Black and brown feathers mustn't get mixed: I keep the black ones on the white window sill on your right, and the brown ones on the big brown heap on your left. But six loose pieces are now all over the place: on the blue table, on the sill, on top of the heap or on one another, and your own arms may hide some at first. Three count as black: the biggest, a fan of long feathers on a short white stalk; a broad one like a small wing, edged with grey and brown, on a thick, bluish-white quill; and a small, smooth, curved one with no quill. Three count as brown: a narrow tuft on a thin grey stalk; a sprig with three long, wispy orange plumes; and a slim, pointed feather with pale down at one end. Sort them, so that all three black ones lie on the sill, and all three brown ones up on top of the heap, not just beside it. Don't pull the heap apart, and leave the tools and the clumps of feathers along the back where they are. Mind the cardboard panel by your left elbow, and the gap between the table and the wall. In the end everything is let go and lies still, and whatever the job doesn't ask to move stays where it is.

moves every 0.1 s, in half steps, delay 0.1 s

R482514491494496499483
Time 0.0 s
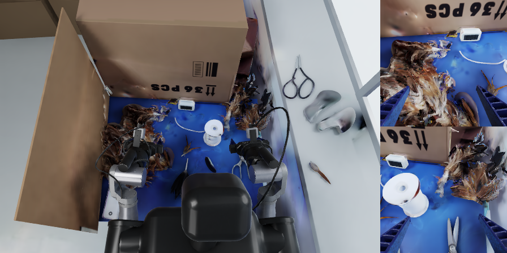C565 R561774369485561578599503516104e572767265 L455772367513559580599497485104e443768262

R466528480485490497483
R434550466474482493472e529494523
R415566457468476490481e533490534
R403582449464472484472
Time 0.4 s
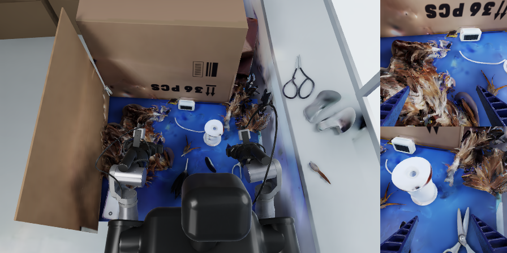C565 R549784362480573565596502527071e573766269 L455772367513559580599497485104e443768262

R400588446462472485481
R405590449465474486489e494490544
R416590455469476486500e501488547
R447576469479482486500
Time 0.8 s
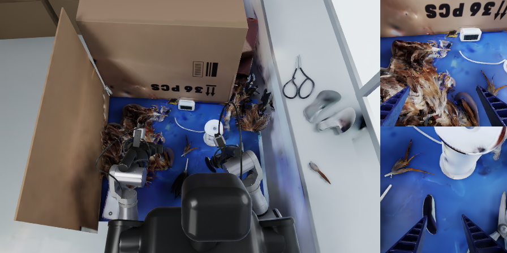C565 R530802352479589541590501543053e573765275 L455772367513559580599497485104e443768262

R466560482488490492500
R486532492495498497500e510496510
R495512497e516494509
hold
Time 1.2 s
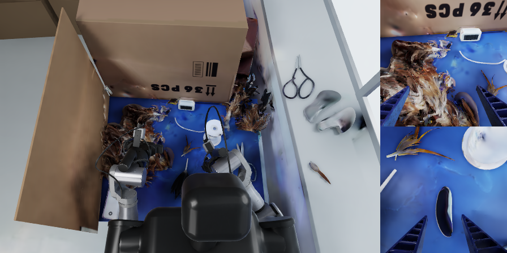C565 R526809349481591536589501546053e573764278 L455772367513559580599497485104e443768262

hold
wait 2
R500520500
R500540498
R501544494e526496499
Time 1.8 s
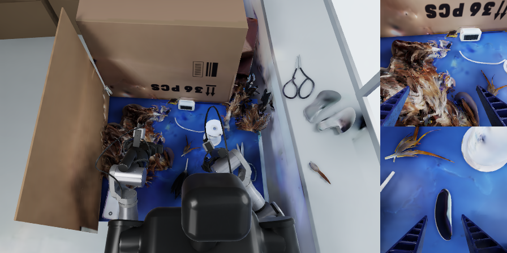C565 R526813350480591536589501547053e575763279 L455772367513559580599497485104e443768262

R501538496e532492508
R502520500500498498460
R500506498500498500460
R500498500500500500461
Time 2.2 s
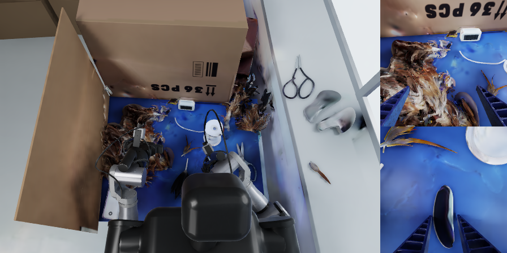C565 R526817349481591535588501547028e578763279 L455772367513559580599497485104e443768262

R500500500500500500473
R500500500500500500473
R500500500500500500473
R500486500
R500472500
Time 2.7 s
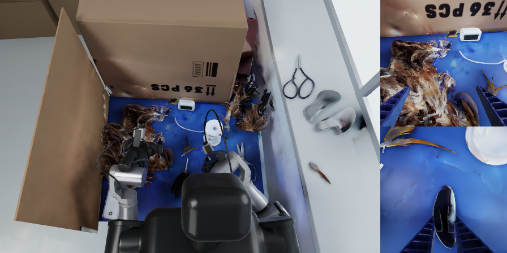C565 R526817349481592535588500547028e578762280 L455772367513559580599497485104e443768262

R498448502
R498434502e517482537
R497454505e518484531
R501484506
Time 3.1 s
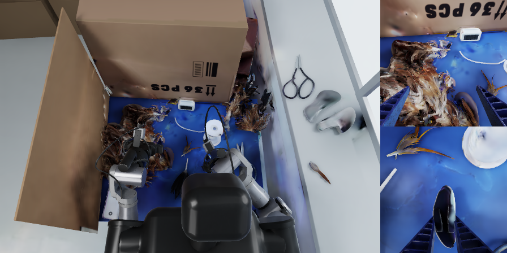C565 R526807350481591536588501547028e579761283 L455772367513559580599497485104e443768262

hold
hold
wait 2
R518488507500504500490 L518510501496506501484
R537476513500508500490 L539518501492512501484
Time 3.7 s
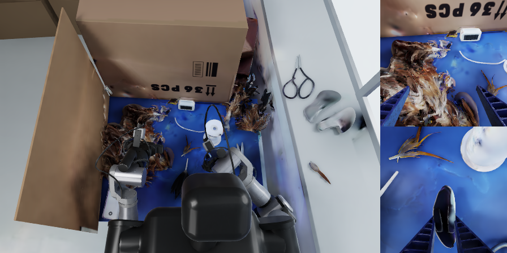C565 R527806349481592535589501546028e582759285 L456773367514560579599497485098e442767263

R568454526502514500490 L572534503485524505475e464488535
R588438534502518500490e560466525 L594544503481532508483e455482553
R605426541502522500490e573454531 L608558502478538510474
R614422542502522500490 L616564502476540511482
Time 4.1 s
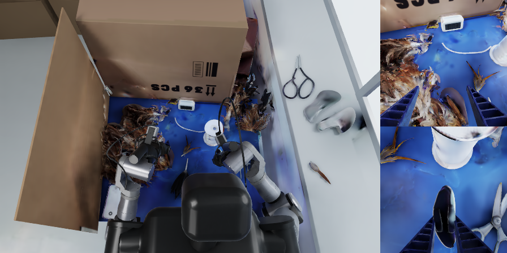C565 R544796355485592537593501535028e590755288 L473782368526570567594498465066e438765272

R615420537502524500490 L615570503478538514490e502476575
R616420533502524500490 L613574503480536514500e504472575
R615418529502524500490e574434513 L580588501486528513500
R617418527502524500490e579424509 L553596502489520508500
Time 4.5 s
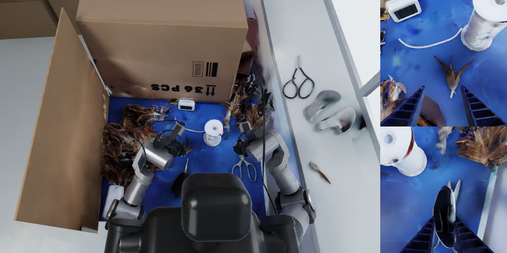C565 R567780361491592538598501520028e602745291 L494796369534580550582500443057e440762283

R621418524502526500490 L524586497493508503500
R615420517502526500490 L510562498e486496501
R618418512502526500490e561422490 L501532496e476492504
R620418508502526500490e557418487 L497514496
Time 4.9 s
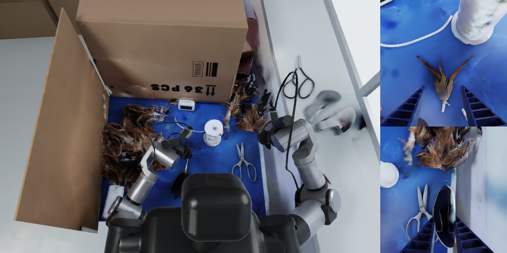C565 R591764364499592540600500503028e614731291 L497810368534582546580500441057e440761284

R627434504500530500490
R630450500500530500490
R637464490500532500490e539444460 Le485492509
R639472482500534502490e540442454 Le482490512
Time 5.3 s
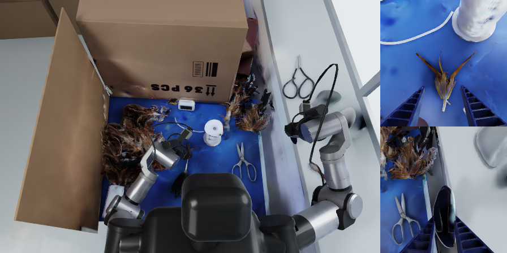C565 R617752364507591540598500482028e623719286 L498810368535582546580499441057e439761285

R641488473500534500490
R638502468500534500490
R637516460498534500490
R634522454500534500490e518470456
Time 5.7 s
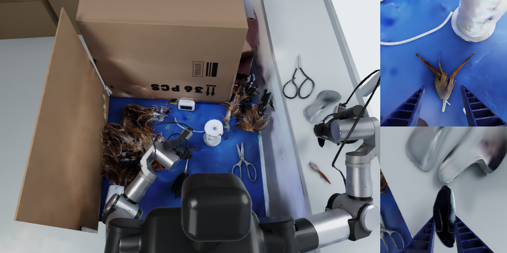C565 R645751358517591537592500460028e628712278 L498810369534582546580500440057e437760286

R595544464500524502490e515484459
R560560472498516500490
R524554487498506500490 Le487492509
R507540495 Le487492509
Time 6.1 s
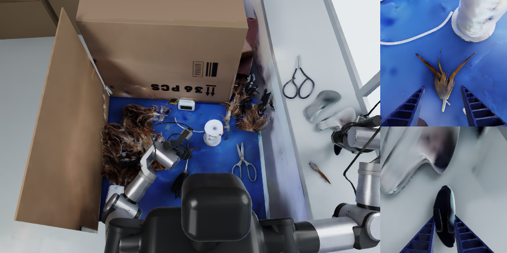C565 R659761352521591535586500449028e630711272 L498810368535582546580499440057e437759286

R502520500500500500522
R500510498500500500522
R500502502500500500519e503490495
Re504490497
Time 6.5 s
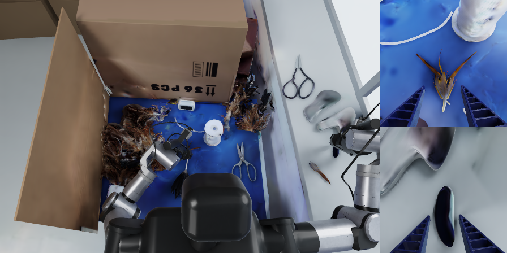C565 R659763353520591535586500449048e630713271 L498810369534582546580500440057e436759287

hold
hold
hold
hold
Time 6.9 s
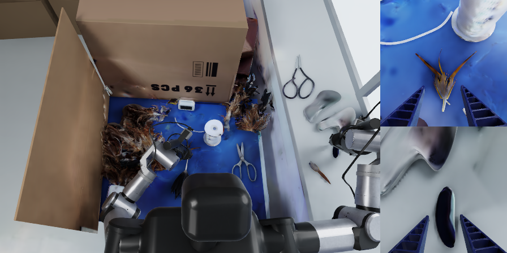C565 R659763353521591535586500449048e630711272 L498810368534582546580500440057e436759287

hold
R500480498500502500500 L500520500
R500458498500504500500 L500540502
R492452489493522505500 L498546498
R482460481488538510500 L499540496
R477478476486548513500e497456527 L500522498500502502460
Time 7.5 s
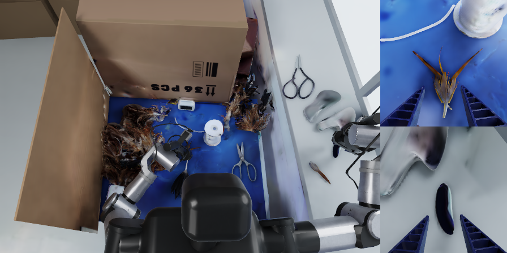C565 R657756350522594527577501436048e630706274 L497817369535582546580500440057e436759286

R477492474486552513500e496460523 L500508498500502502460
R480500469488554510496 L502500500500500500460
R476500470492556512500 L500500498500500500463
R474498470496556511495 L500500498500500500463e493494505
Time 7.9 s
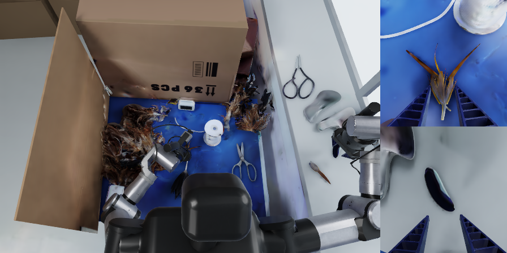C565 R653755344521597511545500411046e630701278 L497818369534582546580500440039e436759286

R472500471496558511500e503478493 L500500500500500500463e491494506
R472500471497556507500e505470485 L500488500
R480498467498556502500 L500474500
R474500468500556500500 L500448502
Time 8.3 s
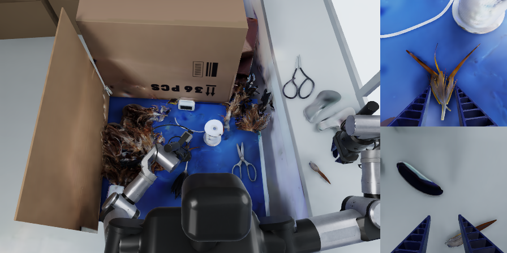C565 R647755337517599501502501400043e630698277 L498816368534582545580500439039e435759287

R474498468500556498500 L498432502
R474498470497556494500e503468481 L501454504
R476498470497556493500e501458484 L501484504
R478498468494554489500
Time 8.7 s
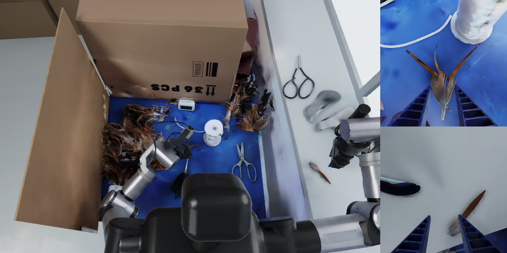C565 R642754331519598492459501409043e631695274 L498807369535582546580500439039e434757288

R473502466492554489500
R474500470491550487500
R477502474490546488500e495482515
R482516481490532492500e495484515
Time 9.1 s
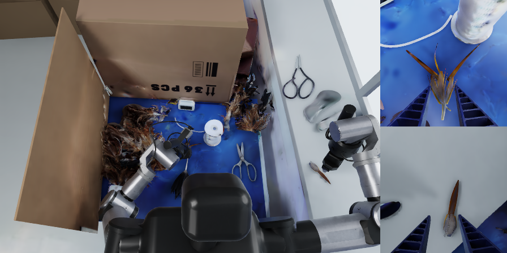C565 R636755325521595478427500431043e630693274 L498807369534582546580500440039e434757288

R491526487493522493500
R495520493495512497500
R496506499
hold
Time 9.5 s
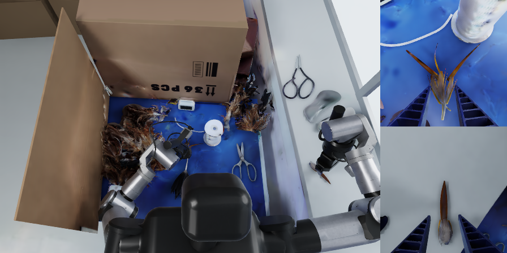C565 R635758323521594473421500439043e630692276 L498808369534582546580500440039e434757288

Re500492498
Re499492496
hold
hold
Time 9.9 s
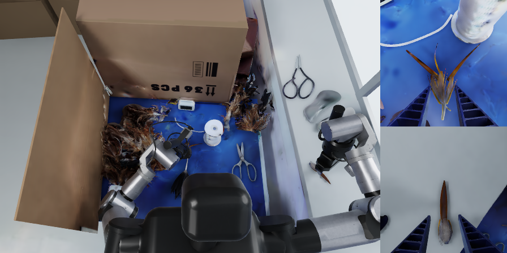C565 R635758323521594473421500439043e630691276 L498808369534582546580500440039e434757289

hold
hold
R500518498502500502500 L498476500
R500536498505502503500 L494452503500498500490
R499538494 L457436518502478500490
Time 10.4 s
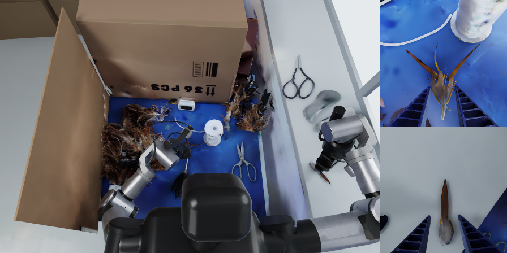C565 R635761323520595474420501440043e630691276 L497804368534582545580500440039e433756289

R497530496 L418436528502462500490
R498516498500500500460e498484502 L382450533502450502490
R498508498498500500460e496478503 L367466531500442502490
R502504498498500498471 L358482525500440500490
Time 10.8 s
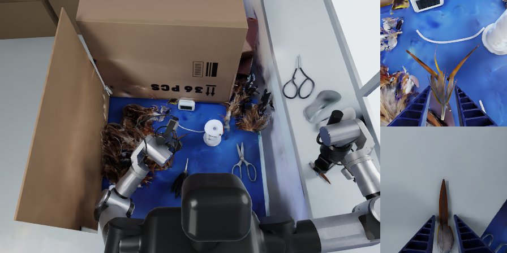C565 R635764323520595474420500440010e630690275 L476794374516582555596500471039e429755289

R500504500500500500490 L358488523500440500490
R500504500500500500492 L354498513500438500490
R500504500500500500492 L355500509500438500490
R500504498500500500492 L353504497498438500490
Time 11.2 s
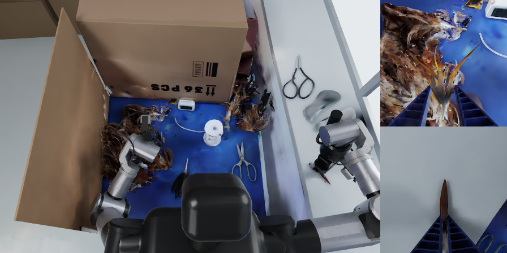C565 R635764323520595474420500440009e630689275 L447792378492582557599500514038e425755287

R500504498 L353502495500438500490
R500490500 L391526492500454502490
R500476498e496478499 L428550493498470502490
R500452500e496468499 L468552494498486498490
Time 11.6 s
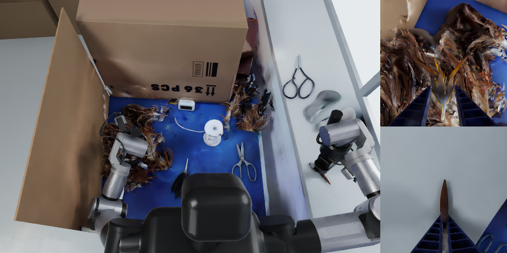C565 R635763323519595474420500440009e630687275 L425796378473581551589500546038e424755285

R504436501 L489540494498494498490
R500460502 L497520496500498500522
R500488502 L499510496500500500522
L500504498500500500519
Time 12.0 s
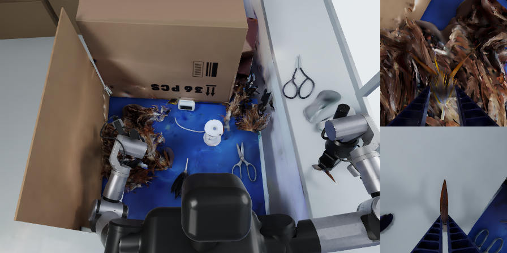C565 R635755323520595474420501440009e629684275 L423801377472582550588500548055e424756283

hold
hold
hold
hold
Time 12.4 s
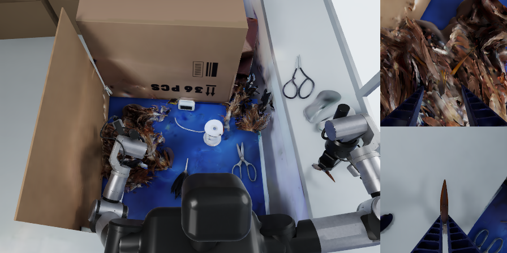C565 R635755323520595474420501440009e629684275 L423801377472582550588500548059e424756283

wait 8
R487500505500490500493 L502478502
R476502511500478500493 L502456502
R453504519500462502493 L511420526502508502500
R438504526500450502493 L515398548505514503500
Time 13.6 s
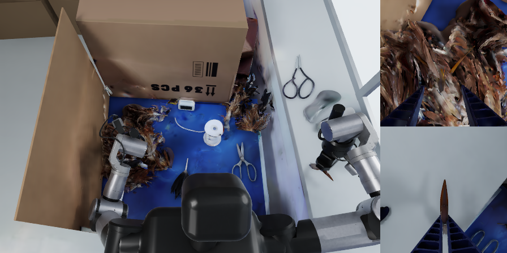C565 R631755325523595477429500430009e629685277 L424794378473582550588501547059e424753287

R425504533500442500493 L527388576509522502500
R419502534502438500493 L533392589511526502500
R413502537502438500493e487514541 L534394595511526502500
R416504538500438498493e483512548 L534396595511528502500
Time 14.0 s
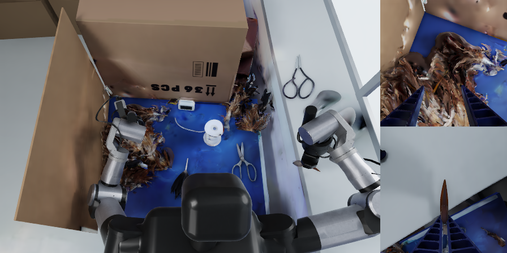C565 R615756332530595489464500407009e627690283 L431773394481579559595500530059e425744300

R414506539499436496493 L535398597511528502500
R412506539499438496493 L535402599511528502500
R408512540501438496493 L534408595511528502500
R406520542501438494493 L533414589510526500500
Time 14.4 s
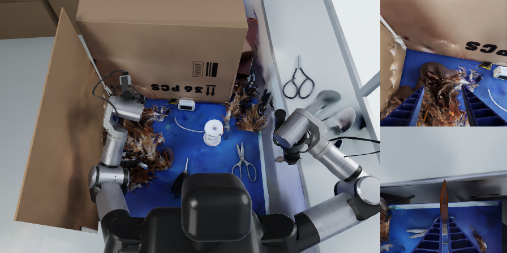C565 R598758340534594503508501400008e622694294 L439753414494573568600500509059e429730312

R402524543501438494493e455512562 L523436567506518501500
R402526543503438493493e450506560 L515452548504512499500
R401526545504438491493 L506480521502506500500
R394530544504438491493 L501492506
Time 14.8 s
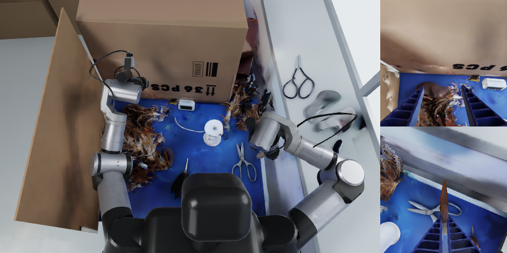C565 R578763350534592520551500414008e612699307 L443743425501571571600500499059e433719319

R389528546507440493493
R389528546509440492493e436502549
R382528545509440492493e433496545
R383526547511440492493
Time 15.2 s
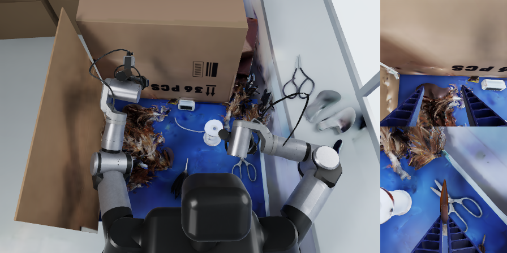C565 R555769360526588539583500444008e599703317 L443744425501571571600500499059e433719319

R376528542513442493493
R373528540513444495493
R370528535513444495493
R372526532516446497493
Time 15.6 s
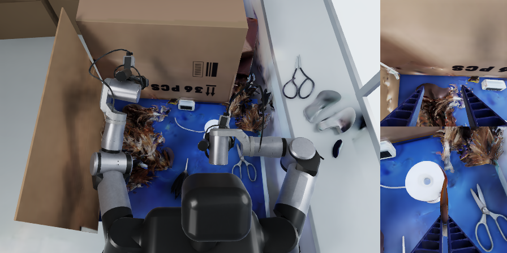C565 R528775368509583555599500483008e585706323 L442744425501571571600500499059e433719319

R369526527514446499493
R368526525514448501493
R367526519517450503493
R368526513517450503493e449544498
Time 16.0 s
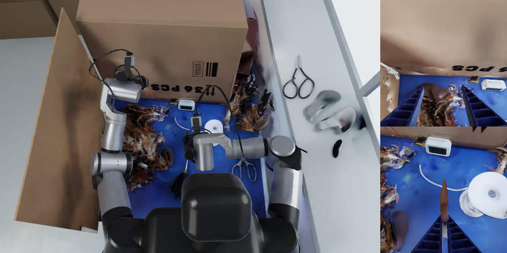C565 R501780374485576563597501522008e573711325 L442744425501571571600500499059e433719319

R367528505515450505493e452550493
R368530501514452508493
R369530496516452509493
R370530492516452509493
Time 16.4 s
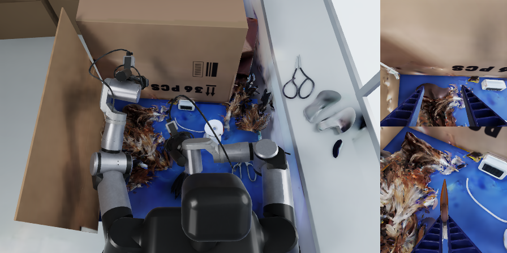C565 R472785374458567561582500557008e563719324 L442743425501571571600500499059e433719319

R379548484512456510493
R387562483512458512493e446558472
R415564483508468511493e454556470
R437554488504478509493
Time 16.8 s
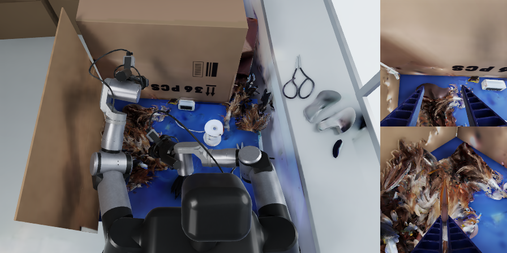C565 R448796370435557550561501579008e553727320 L442743425501571571600500499059e433719319

R458534496505484505493
R473524497502490502493
R490512500502496500533
R496504501502498500533
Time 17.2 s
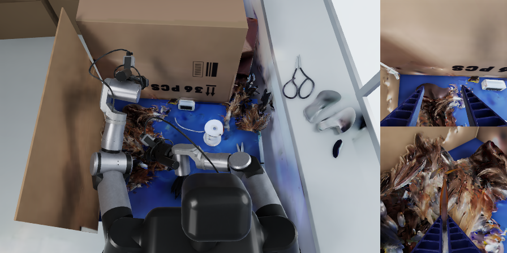C565 R442801369430555545554500584015e547730317 L442743425501571571600500499059e433719319

R498500500500500500525
R498500498500500500506
R497500496
hold
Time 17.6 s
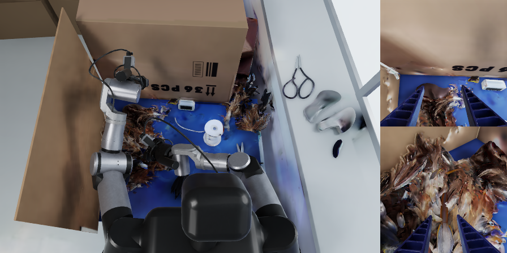C565 R442801370430555546554500584039e547730317 L442743425501571571600500499059e433719319

hold
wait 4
R500478498
R499458496
R502448459495492493500
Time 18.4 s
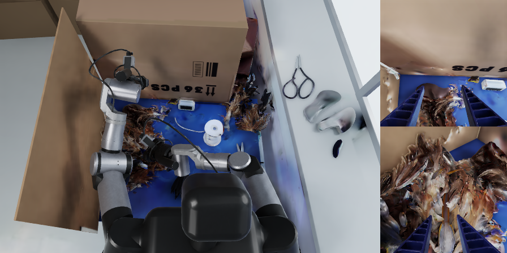C565 R442797369430555545554500584039e548728318 L442743425501571571600500499059e433719319

R507454419491486487500
R506478393491478483500
R509506384490478481500
R510526423495484485511
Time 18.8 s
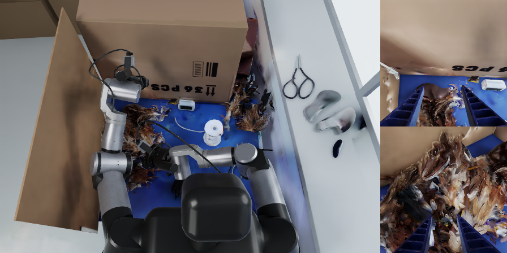C565 R444793350432566533544501590039e551721322 L442743425501571571600500499059e433719319

R506536456497490493511e499522492
R504526487499498496506e500524492
R502510498
R499498504
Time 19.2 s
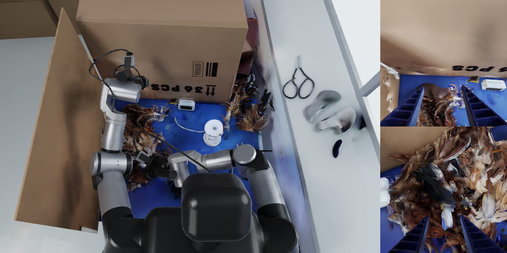C565 R444798344433568529540500592049e551722322 L442743425501571571600500499059e433719319

hold
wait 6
R500506502500500500493
R500510502500498500493
R500512502500498500495
